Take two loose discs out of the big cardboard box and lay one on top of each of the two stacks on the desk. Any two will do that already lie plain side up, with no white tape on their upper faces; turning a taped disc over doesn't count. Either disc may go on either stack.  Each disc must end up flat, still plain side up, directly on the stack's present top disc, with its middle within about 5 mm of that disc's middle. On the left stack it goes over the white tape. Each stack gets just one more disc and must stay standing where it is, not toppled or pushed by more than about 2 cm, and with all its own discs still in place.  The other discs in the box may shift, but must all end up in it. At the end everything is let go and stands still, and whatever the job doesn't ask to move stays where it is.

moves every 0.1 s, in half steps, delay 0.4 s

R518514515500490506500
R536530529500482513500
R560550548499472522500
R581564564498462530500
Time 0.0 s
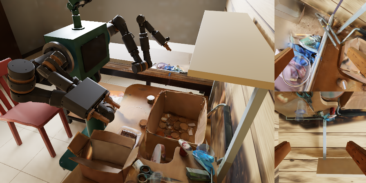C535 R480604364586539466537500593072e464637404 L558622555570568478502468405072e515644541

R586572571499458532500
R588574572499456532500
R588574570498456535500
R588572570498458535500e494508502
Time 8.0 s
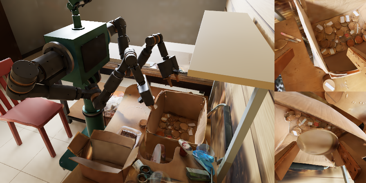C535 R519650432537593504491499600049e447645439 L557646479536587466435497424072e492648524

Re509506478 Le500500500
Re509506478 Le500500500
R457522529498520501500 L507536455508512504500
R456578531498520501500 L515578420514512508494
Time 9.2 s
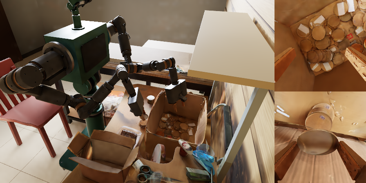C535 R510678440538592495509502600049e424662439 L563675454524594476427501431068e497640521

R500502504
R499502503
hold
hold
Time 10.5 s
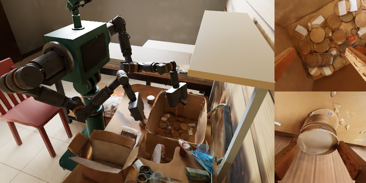C535 R510685440537593496509501600049e422665436 L564677452524594477427501431068e498639521

R500500500500500500506 L511536494
R500476500500500500504 L519556489502498499500
R500452500 L525576487
R496434501499500498506 L524570489
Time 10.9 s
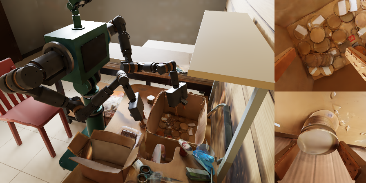C535 R510685440537593496509501600055e422664437 L564679451523594477427501432068e498639521

R492422503 L521562492502498499500
R495438504 L515544494
R499458503 L509530497
R500480500 L506514498
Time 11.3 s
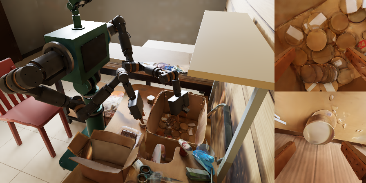C535 R509679440536593495510502600060e424663437 L568691448523594477428501431068e500638522

R501494502
hold
hold
hold
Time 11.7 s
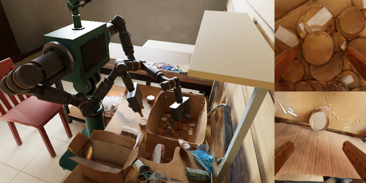C535 R508668440537593495510502600062e429659440 L571701447524595478428502430068e503635522

L502500499
L502502499
L504502500
L504502500
L502504499
L502506499
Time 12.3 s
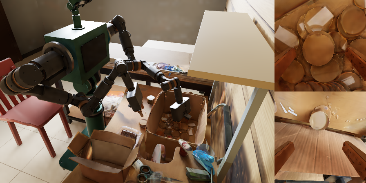C535 R508668440537593495510502600062e429659440 L571700447524595478428502430068e504635522

L502504499
L502504499
L502506499
L502504499
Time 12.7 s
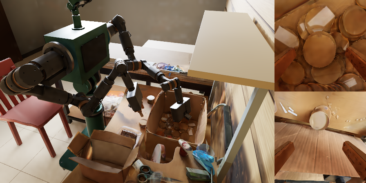C535 R508668440537593495510502600062e429659440 L572701447524595478428502430068e504634522

L501504497
L501504497
L502502499
hold
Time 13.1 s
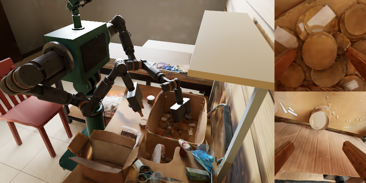C535 R508668440537593495510502600062e429659440 L572702447524595478428502430068e504634522

hold
hold
L500502500
L500504500
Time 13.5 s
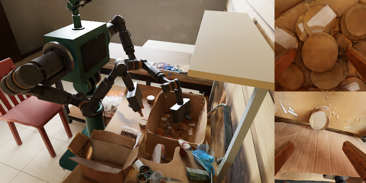C535 R508668440537593495510502600062e429659440 L572702447524595478428502430068e505633522

L502502499500498500476
L500502500500498500476
L500500500500500500486
L500500500500500500495
L500500500500500500495
L500500500500500500495
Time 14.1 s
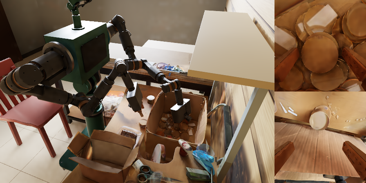C535 R508668440537593495510502600062e429659440 L572703447524595478429502430054e505633522

L500500500500500500505
hold
hold
hold
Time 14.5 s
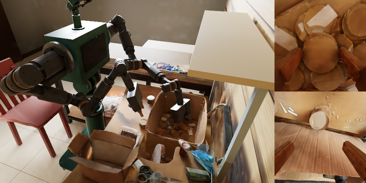C535 R508668440537593495510502600062e429659440 L572703447524595478429502430049e504633522

L498478501
L496458501
L485426506497502497500
L472398510496504495500
L462390512495504498500
L458384513495504498500
L453384522494506496500
L448392532493506494500
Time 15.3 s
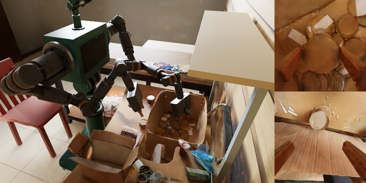C535 R508668440537593495510502600062e429659440 L570687449525594477429502430049e501636521

L438410553493506494500
L427430567494506496500
L423460580494506496500
L420480589494508496500
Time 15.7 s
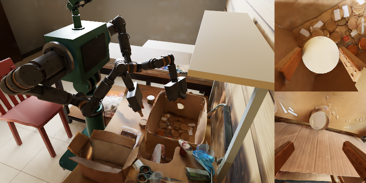C535 R508668440537593495510502600062e429659440 L560662455527592473426502433049e494640520

L418496596494506496500
L421502597494506496500
L422522595496508495500
L427540591496508495500
